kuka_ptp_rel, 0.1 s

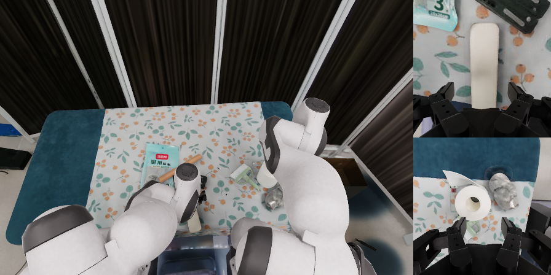R joints -24 -33 5 -156 3 123 16, 334 -366 258, 0 0 -100, -99 -13 0, 52. L joints 7 -22 -69 -167 -45 151 -79, 209 8 86, 0 1 -100, 25 -97 -1, 78. Camera -121 -33 1104, 55 -3 -83, -1 -100 3

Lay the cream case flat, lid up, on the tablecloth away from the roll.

R: PTP_REL {A1 0.00, A2 -0.02, A3 0.01, A4 -0.05, A5 0.01, A6 0.03, A7 0.01}
R: GRIP(51.8)
L: PTP_REL {A1 0.11, A2 0.02, A3 -0.10, A4 0.02, A5 -0.03, A6 0.03, A7 0.03}
